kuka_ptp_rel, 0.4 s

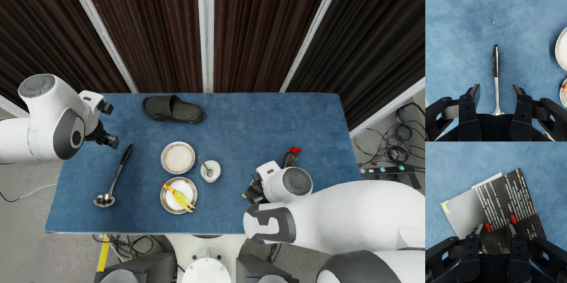R joints -4 9 2 -169 -9 180 -65, 329 -243 22, 5 1 -100, 45 -89 2, 32. L joints -27 -4 34 -143 4 139 -24, 462 311 179, 0 0 -100, -29 -96 0, 45. Camera 194 -50 893, 37 1 -93, 3 -100 0

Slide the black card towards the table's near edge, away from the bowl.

R: PTP_REL {A1 -6.06, A2 -9.34, A3 8.22, A4 -0.18, A5 10.36, A6 -9.78, A7 -6.93}
R: GRIP(72.2)
L: GRIP(45.3)
